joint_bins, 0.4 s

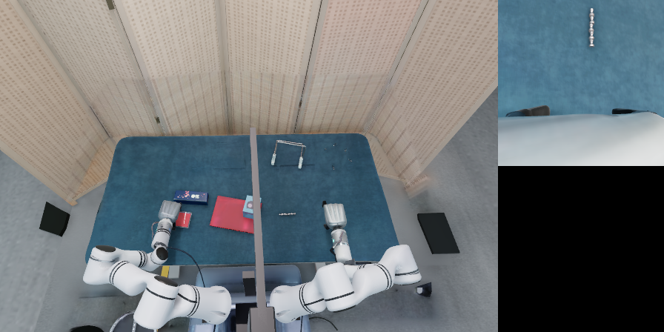R joints 14 -77 7 -106 -63 78 -48, 360 -352 104, 28 30 -91, 95 2 30, 74, tips -21 81 128, -36 146 138, -34 87 88, -48 86 75, -63 84 62. L joints -29 -79 -12 -95 42 58 36, 394 320 36, -4 -17 -98, 99 -17 -1, 96, tips 13 76 132, 27 163 136, 35 91 91, 42 91 65, 60 93 55. Camera -105 12 1300, 52 -3 -85, -3 -100 1

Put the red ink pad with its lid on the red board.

132 124 130 126 136 128 120 176 128 128 128 128 128 128 128 128 128 128 128 128 128 128 128 127 129 127 132 128 124 125 247 128 128 128 128 128 128 128 128 128 128 128 128 128 128 128
